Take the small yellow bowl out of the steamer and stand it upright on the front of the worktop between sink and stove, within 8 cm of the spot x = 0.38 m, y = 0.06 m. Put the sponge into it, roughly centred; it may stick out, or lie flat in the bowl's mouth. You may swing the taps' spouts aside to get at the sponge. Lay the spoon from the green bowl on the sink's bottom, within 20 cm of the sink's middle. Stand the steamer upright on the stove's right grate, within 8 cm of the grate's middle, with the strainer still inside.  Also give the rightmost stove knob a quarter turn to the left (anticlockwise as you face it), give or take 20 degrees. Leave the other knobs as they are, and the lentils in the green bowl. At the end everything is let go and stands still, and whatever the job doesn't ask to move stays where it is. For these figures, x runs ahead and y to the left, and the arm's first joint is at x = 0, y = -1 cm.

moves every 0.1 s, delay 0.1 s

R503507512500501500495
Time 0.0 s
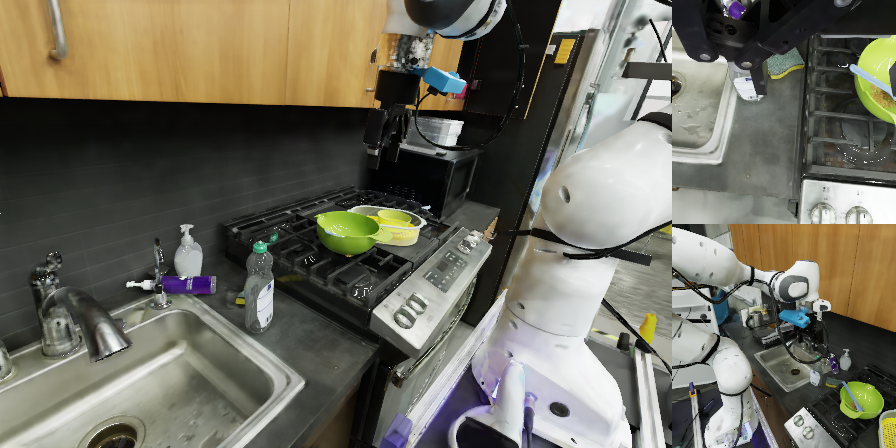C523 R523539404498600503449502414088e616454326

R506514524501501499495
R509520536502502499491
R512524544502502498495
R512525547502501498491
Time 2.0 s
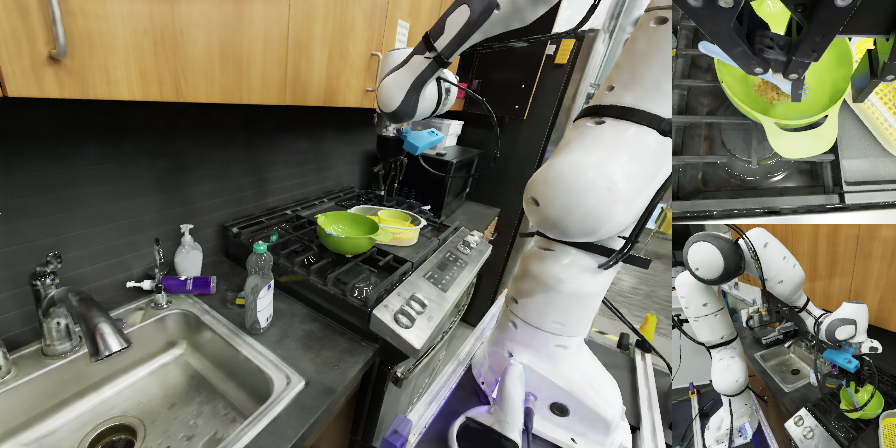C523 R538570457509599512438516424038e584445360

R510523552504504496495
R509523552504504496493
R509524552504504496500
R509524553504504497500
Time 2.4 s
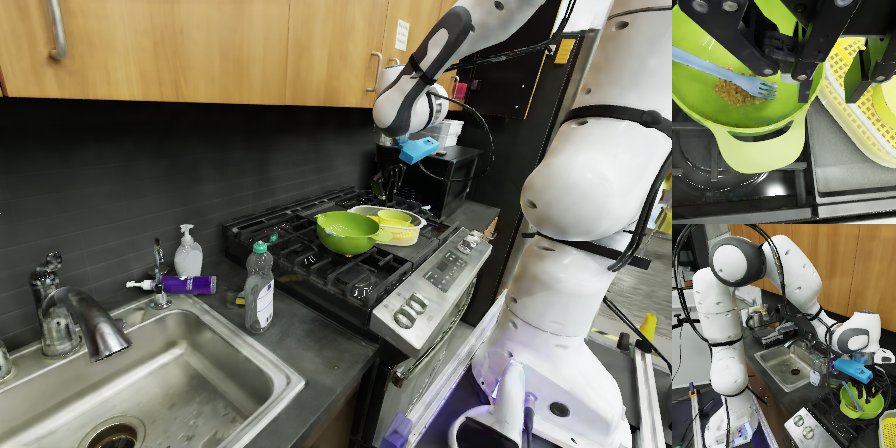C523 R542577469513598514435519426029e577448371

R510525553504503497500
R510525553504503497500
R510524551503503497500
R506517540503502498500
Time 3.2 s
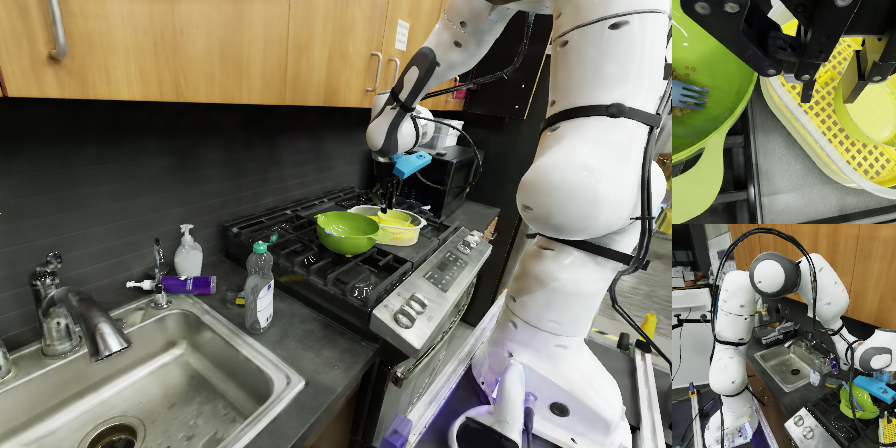C523 R547590489518597517433525430027e567457389

R502509525
R501507522
R500506520
R500505518
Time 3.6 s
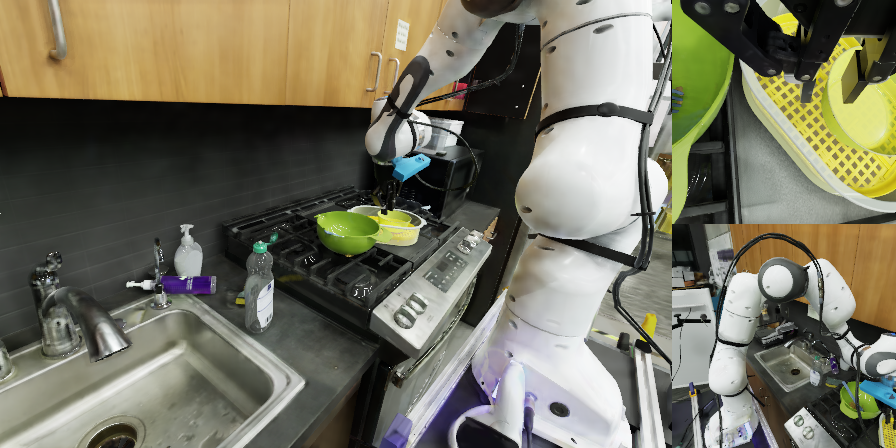C523 R548592494520597517433526431027e565460393

R499505517
R499505517
R499505517
R498503514
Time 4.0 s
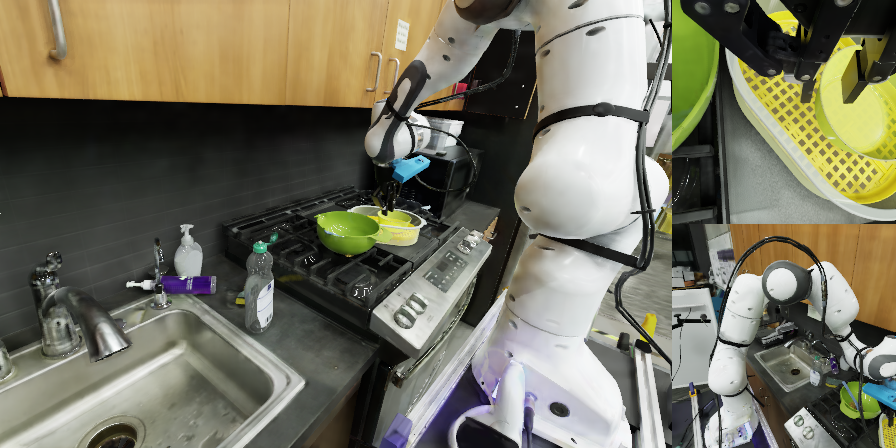C523 R549594497520597517433526431027e565461395

R498502512
R497501509
R496500508
R496499508
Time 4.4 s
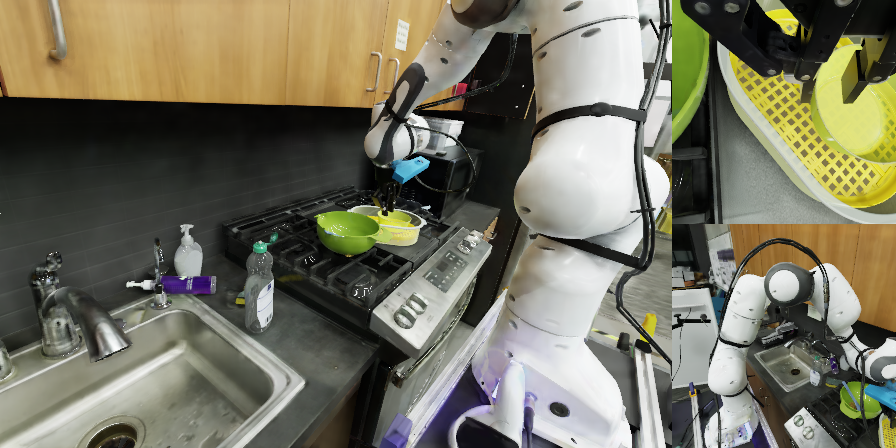C523 R550595498520597517433526431027e564462396

R496499507
R497499506
R499500504
R499501502
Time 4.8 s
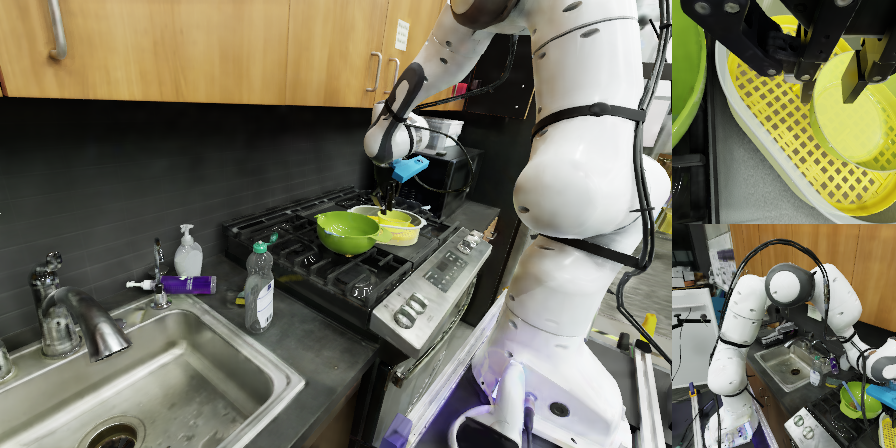C523 R549595500518597517433525430027e564463397

hold
hold
hold
hold
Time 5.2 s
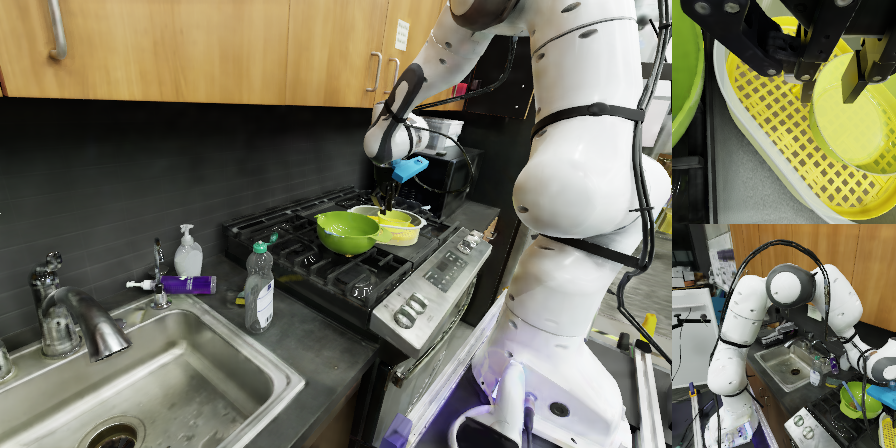C523 R549595500518597518433525430027e564463397

hold
R501508501501501500500
R500518503
R501525504
R503528504
R504525504
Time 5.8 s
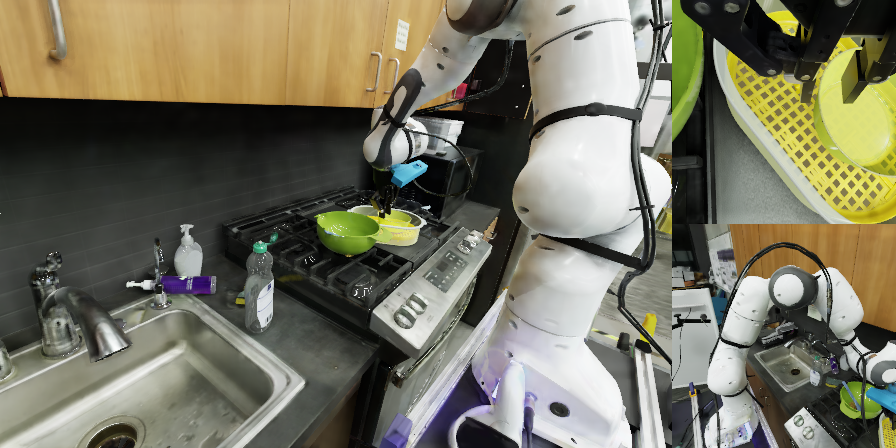C523 R548599500518597518433525430027e563465399

R504520505
R503514504
R502510503
R501505502
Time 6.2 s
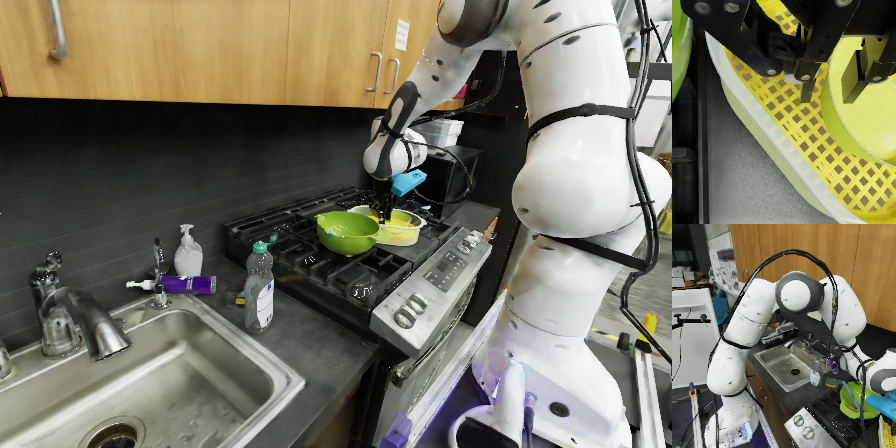C523 R549605501518597518434525430027e562468402

R501502502
R501500502501502500472
R501500501501502500472
R501500501501502500475
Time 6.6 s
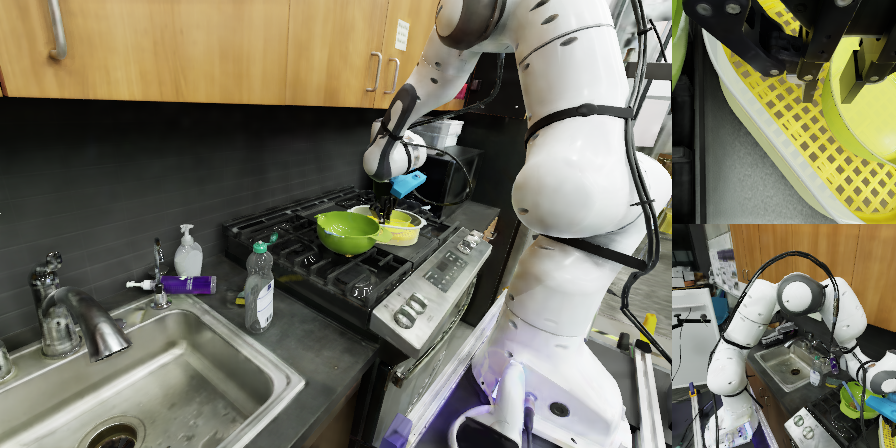C523 R549606501518597518434525430020e562469403

R501500500501502500485
R501500500500501500494
R501500500500501499495
R501500500500501499495
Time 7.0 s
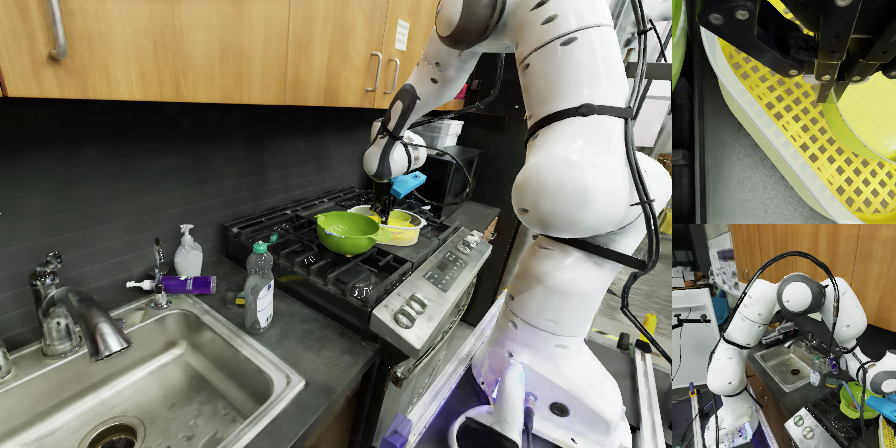C523 R549606502518597518433525430005e562469403

hold
hold
hold
hold
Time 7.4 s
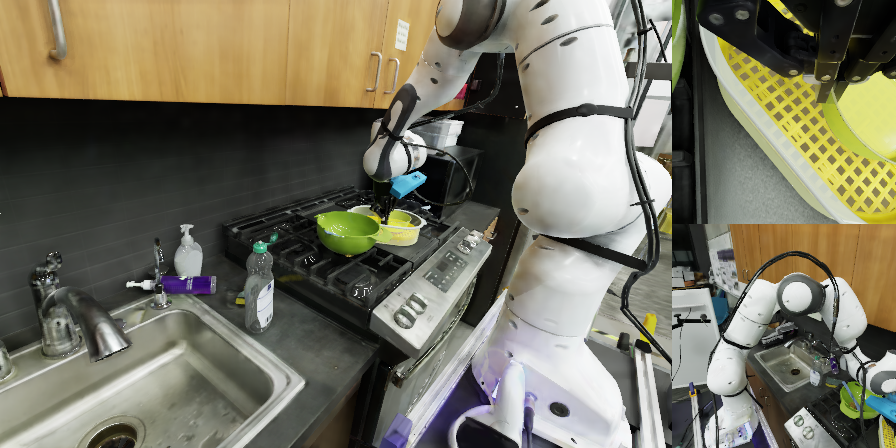C523 R550606502518597518432525431005e562469403

R501496500
R501492499
R500478499
R500464497
R501449491
R502438484
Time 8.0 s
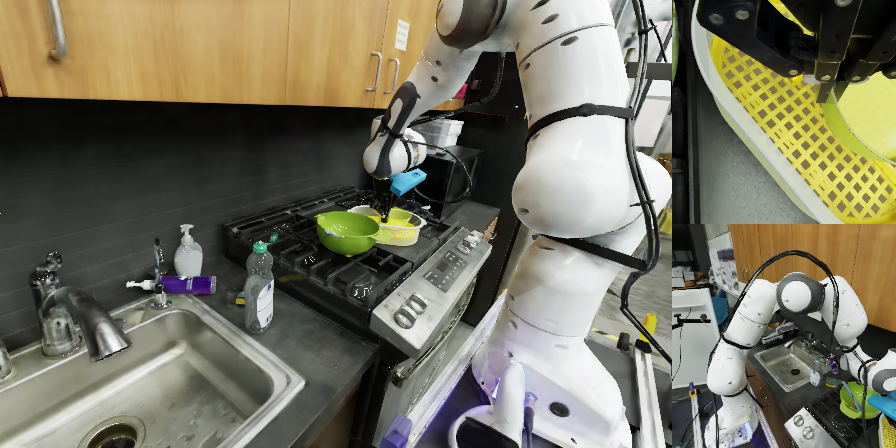C523 R549603503518597519432526432005e562468402

R503441478
R504450473
R505468473
R505482475498498500495
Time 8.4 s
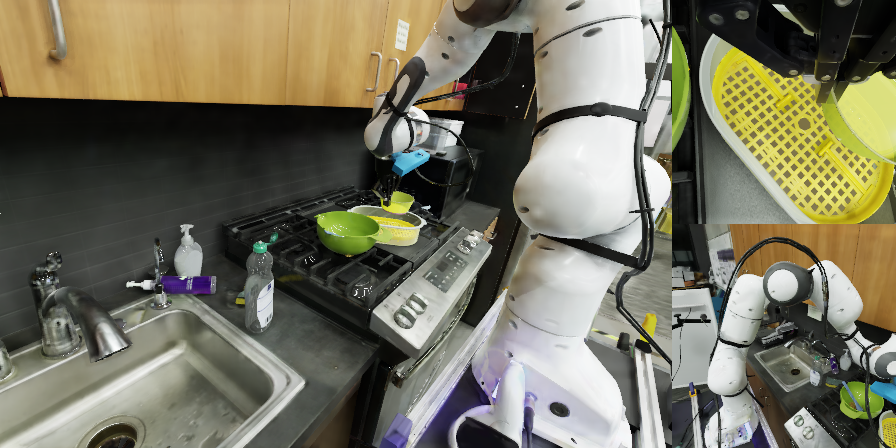C523 R549588503518596520431527433005e565462396

R505492479498498499495
R505495483498498499495
R504495485
R503494487
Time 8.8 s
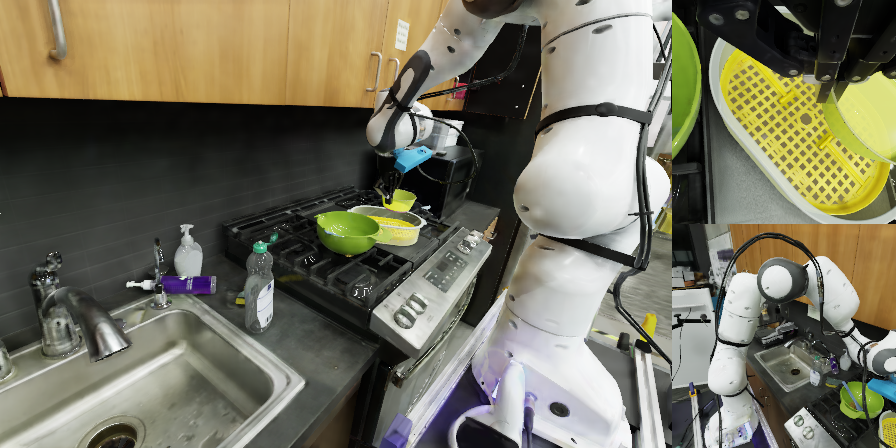C523 R550587500518596519431526432005e567459393

R502493488
R501493491
R501495494
R501498497
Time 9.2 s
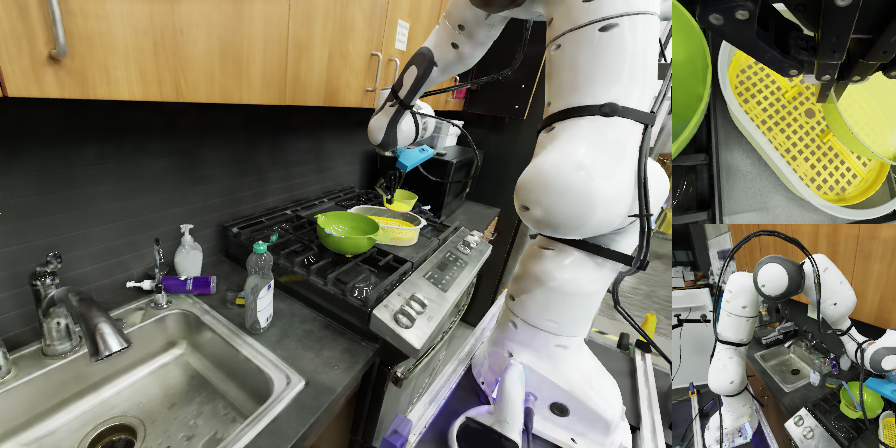C523 R550585497518597519432526431005e567458391

hold
R501502502
R500502503
R499502503
